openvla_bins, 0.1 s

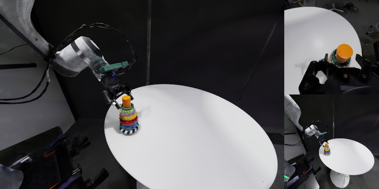R -75 47 491, 59 81 -2, -58 41 -70, 88. Camera 428, -2 -88 -48

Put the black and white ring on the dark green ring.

118 124 141 128 128 128 255
